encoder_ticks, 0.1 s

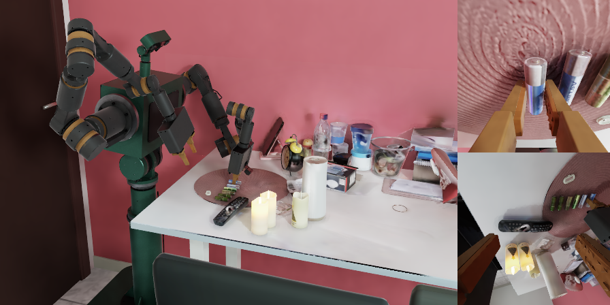R joints 58 64 135 135 93 -33 99, 275 -197 212, 29 28 -92, -4 96 29, 61. L joints -134 -111 149 -94 -44 129 -87, 341 70 23, -21 0 -98, 1 -100 0, 13. Camera 954 -1676 814, -32 88 -34, 94 34 0
2705,2777,3588,3586,3110,1668,3177,61,526,789,3743,975,1547,3521,1059,13

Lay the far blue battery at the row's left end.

2702,2782,3587,3584,3109,1672,3180,60,530,787,3742,980,1550,3520,1063,0
